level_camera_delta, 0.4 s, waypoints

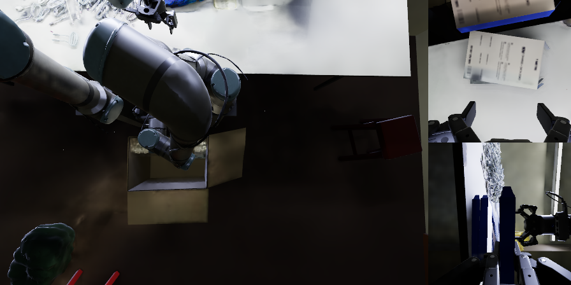R -194 805 305, -3 -1 100, 0 -100 -1, 20. L -176 784 523, -2 99 -13, -98 0 18, 88. Camera 1634, 7 100 4, 100 -7 0

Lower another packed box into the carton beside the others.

R500496483500500500480 L500500500500500500500
